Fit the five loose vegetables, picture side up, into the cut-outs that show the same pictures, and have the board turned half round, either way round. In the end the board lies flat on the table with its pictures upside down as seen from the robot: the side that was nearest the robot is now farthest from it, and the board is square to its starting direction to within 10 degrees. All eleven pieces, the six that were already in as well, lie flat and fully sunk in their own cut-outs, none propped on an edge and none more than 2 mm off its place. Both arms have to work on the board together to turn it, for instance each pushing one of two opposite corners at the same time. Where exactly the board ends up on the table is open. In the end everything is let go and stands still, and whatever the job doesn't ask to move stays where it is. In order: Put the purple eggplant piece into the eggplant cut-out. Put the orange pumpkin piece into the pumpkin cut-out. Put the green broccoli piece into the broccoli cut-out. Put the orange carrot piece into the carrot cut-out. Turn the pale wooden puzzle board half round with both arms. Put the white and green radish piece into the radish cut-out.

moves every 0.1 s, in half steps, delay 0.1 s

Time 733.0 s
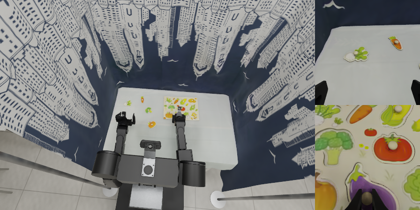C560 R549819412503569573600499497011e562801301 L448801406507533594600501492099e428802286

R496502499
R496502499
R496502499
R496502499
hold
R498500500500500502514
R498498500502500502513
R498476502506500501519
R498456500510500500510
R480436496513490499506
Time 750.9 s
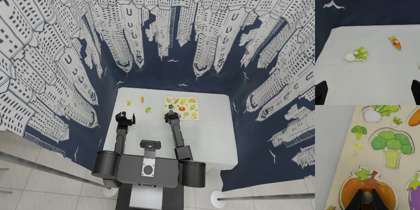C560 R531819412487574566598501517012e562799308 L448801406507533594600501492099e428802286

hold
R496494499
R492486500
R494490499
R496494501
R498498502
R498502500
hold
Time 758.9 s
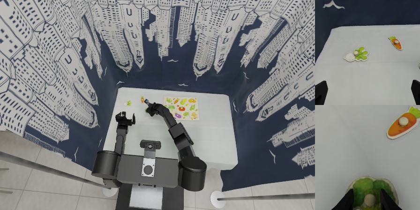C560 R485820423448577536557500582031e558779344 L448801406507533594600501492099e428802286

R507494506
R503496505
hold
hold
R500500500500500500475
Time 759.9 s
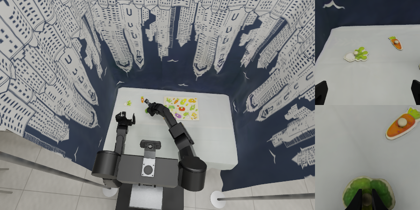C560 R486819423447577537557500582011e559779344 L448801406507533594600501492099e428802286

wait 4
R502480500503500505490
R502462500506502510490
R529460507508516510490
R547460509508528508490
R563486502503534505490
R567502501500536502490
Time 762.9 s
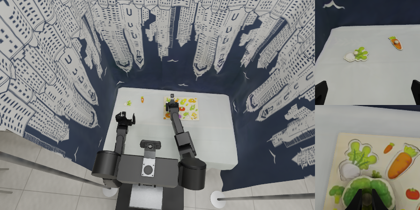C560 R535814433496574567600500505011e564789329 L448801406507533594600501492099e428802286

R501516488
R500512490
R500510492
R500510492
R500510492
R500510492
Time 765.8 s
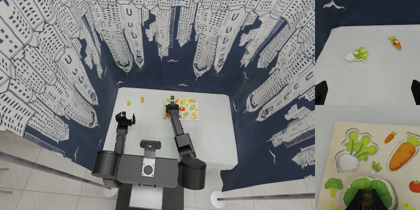C560 R535818431496575566600501505011e564790327 L448801406507533594600501492099e428802286

R502502498
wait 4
R502496500496500499490
R502490502
R501494506
R503498507
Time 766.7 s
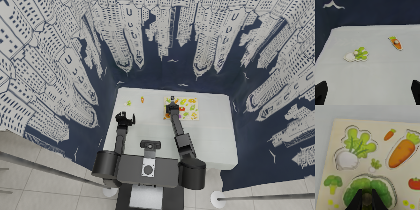C560 R535818430496576565600501505011e564791326 L448801406507533594600501492099e428802286

R505502505
R505506503
R504506501
R502506500
R502506500
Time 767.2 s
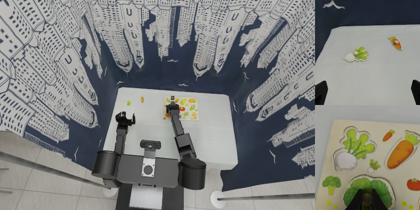C560 R536818430496576565600500505011e565790326 L448801406507533594600501492099e428802286

R502506500
R502506500
R502506500
R502506500
R502506500
R502504500
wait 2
R500496502500502502514 L518502504496500499460
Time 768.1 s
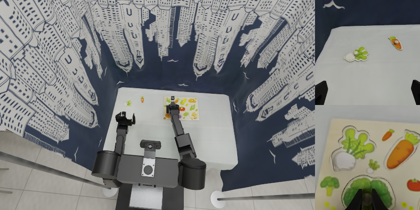C560 R536819430497576565600500505011e565790326 L448801406507533594600501492099e429802287

R500494502500502502513 L535504508492502498460
R502480502506500501511 L562502516491504496460
R501456506514500501500 L581498524489504493460
R503454505514500501500 L574500525489504493460
R526456502513498505500 L573508523487504493468
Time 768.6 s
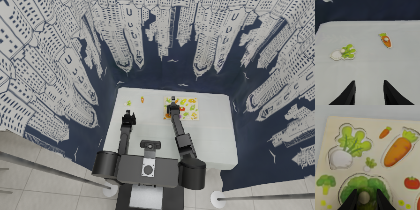C560 R537818430497576565600500504022e566790326 L458801408509540591600498490023e435803291

R549462501513496507500 L571512522484504496488e526500547
R574466498511498505500 L583510523485506495500e527498553
R577474497509498504477 L585506523486508497500
R568476499507498506477 L579510522487506495500
R568480499507498506489 L581510522487506495500
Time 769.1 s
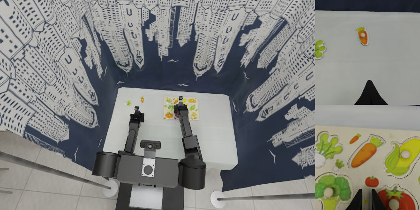C560 R551814429491572568600505507005e576789322 L474804412514551585599493488000e442803301

R547482500505498503500 L556508517490504498500e508494545
R549488499503498503500 L556506517491504496500e501492549
R549488499505496507500 L564510516486508499500
R576490499505498505500 L567512523484506498500
R564490500 L553504518490504498500
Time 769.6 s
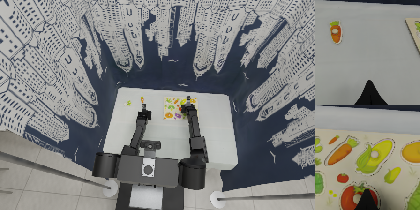C560 R565812429485570570599510512000e585787319 L488806415518559578598489486000e447802311

R557492501502500502500 L564504515491506496500e509486549
R549488503505496507500 L564510515486506497500e505482559
R569488503505498505500 L575510523485510501500
R563486504 L545506520492504500500
R557484509503500503500 L555514512488504497500e515482544
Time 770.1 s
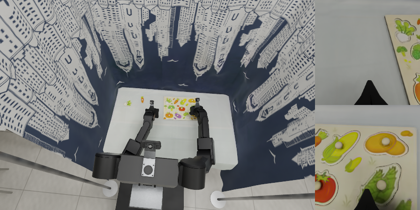C560 R581815426481570569598514513000e594783315 L502807419522566572598486483000e452798322

R548476513507496506500 L563518510486506497500e513478552
R563478512505498503500 L564512518489510502500
R561480510 L544510516492504500500
R538492515 L532522505492502498500
R512500519505498503500 L522528501494502499500e492488525
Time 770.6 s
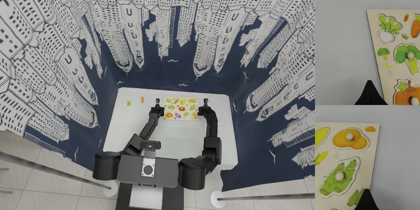C560 R595815426478569569598516515000e601778315 L514811421526571565597482481000e456795330

R506504520 L512528503e482488527
R508502518 L505520507503504507500
R500494516 L496516507
R498494516 L491518504
R496492520 L491516502e478492518
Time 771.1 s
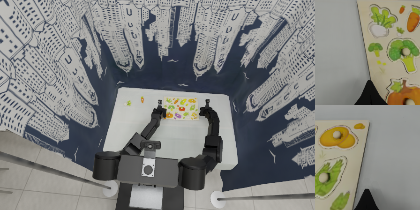C560 R598819427477569569597519514000e602776317 L518815420528572564596480481000e455794333

R495494521 L490520500e473492519
R494490519 L487514505502502509500
R490492518 L492508506
R487492520 L494506507
R488492518 L494506507
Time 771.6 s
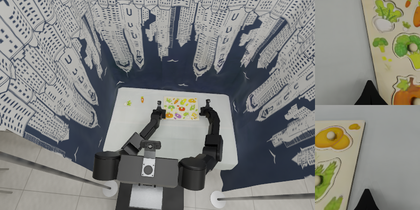C560 R599821428477568570597519514000e602775319 L517818420527573563596480481000e452793334

R489490514 L495506505e487494513
R487490511 L495504505e487494513
R487490511 L490500508
R487490511 L490498510
R485490511 L490498510
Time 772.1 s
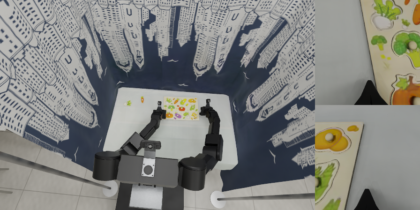C560 R599821429477568570597518514000e602774320 L517819419528573563596480481000e452793335

R488490510 L492500508
R486490509 L495502505
R488492508
R495494505
R500496502
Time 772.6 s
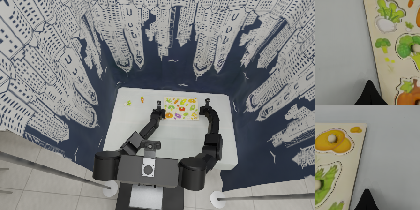C560 R598821430477568570597518515000e601774320 L516819420527573563596481481000e451792335

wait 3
R498504500 L502508502
R496508499 L503518503
R490508500 L510520500
R482510500 L517514496
R480508498 L524508493e507492514
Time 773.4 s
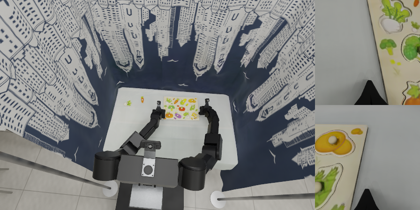C560 R598821430477567570597517515000e601774321 L515821422525572564597482482000e451792336

R476506497 L526510492e507490516
R471504500500496502500 L521508488498502502500
R467506501 L507508487
R469508499498496500500 L502506484497498497500
R467508501498492500500 L500506484
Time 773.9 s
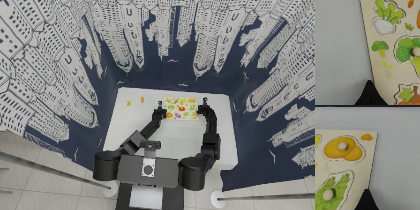C560 R593819432477567571597517516000e599775322 L518821422525572565597481483000e452791338

R469508503498492502500 L494504480498496498500e486502499
R473514502498492502500 L487510477496494499500e480504496
R468510505498492502500 L482508478498498502500
R474512504498492500500 L484502478498496498500
R476510505498492500500 L479510475498496498500
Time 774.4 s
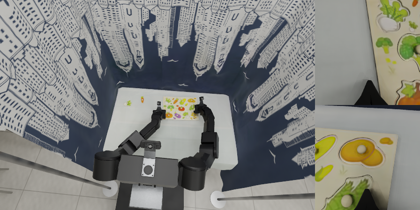C560 R586819434472567569596517523000e597775324 L515821420523572565597481487000e449791338

R476510505496494501500 L482510469498496498500
R474510506498494502500 L482510469497494497500
R472510506498492502500 L482510469497494497500e479510483
R475510503498492500500 L480510471e477508485
R472510504498492500500 L482508471498498500500
